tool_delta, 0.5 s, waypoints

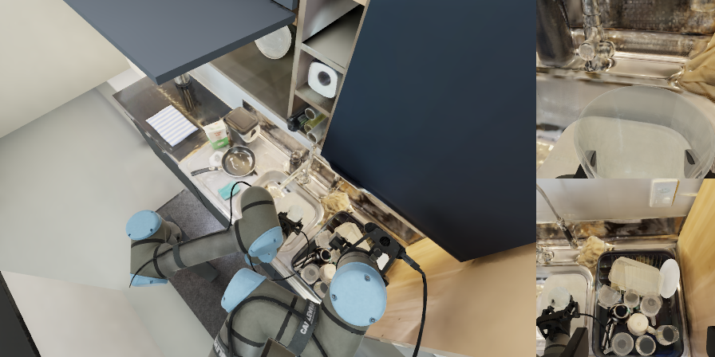R 229 661 136, 35 86 36, 70 1 -71, 88. L 137 1250 452, 49 46 74, 84 -1 -55, 70. Camera 1300, 0 88 47, 100 0 0

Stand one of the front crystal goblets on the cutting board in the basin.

L499500500499500499518
